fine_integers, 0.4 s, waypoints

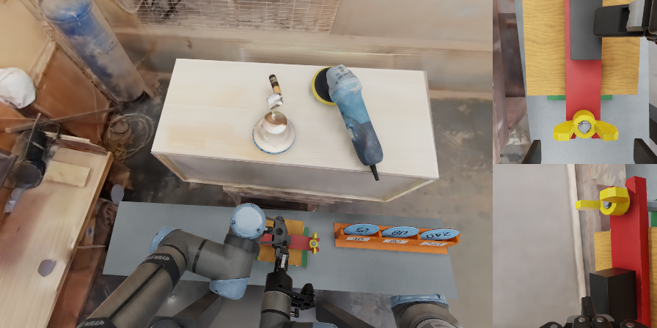R 308 -1 910, 86 -13 -50, -50 8 -87, 0. L 332 105 907, 0 0 -100, -100 7 0, 84. Camera 252 84 1770, 35 5 -94, 6 -100 -3
30814,-57,91015,-14769,17251,-9920,0,33227,10517,90722,-21462,22939,81,8426

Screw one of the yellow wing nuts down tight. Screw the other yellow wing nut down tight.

29594,212,92277,-14764,17259,-9896,33,33252,10205,90926,-21462,22934,72,8733
